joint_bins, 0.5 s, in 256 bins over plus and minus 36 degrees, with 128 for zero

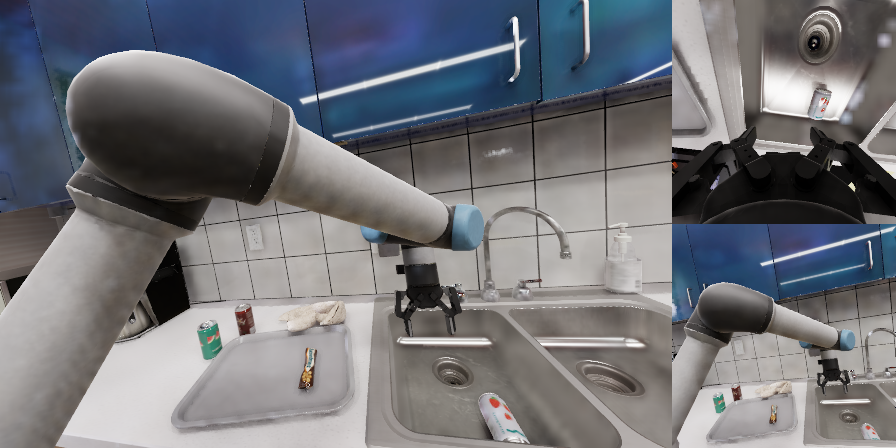R joints -223 -55 78 -101 -102 -50, 537 -383 100, -29 -1 -96, 14 -99 -3, 83. Camera 47 -309 429, 97 22 -11, 20 -97 -14

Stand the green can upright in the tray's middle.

128 129 128 127 128 128 250
